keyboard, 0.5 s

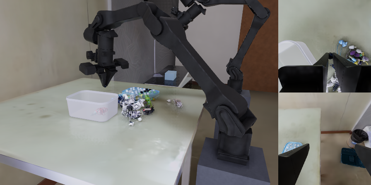R 162 -2 1143, -69 65 33, 43 0 90, 86. L -135 189 785, -9 98 18, 78 -4 62, 8. Camera 280, 0 28 96, 100 0 0

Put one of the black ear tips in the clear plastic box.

L> a52 r16 s84 k1 q26 x1
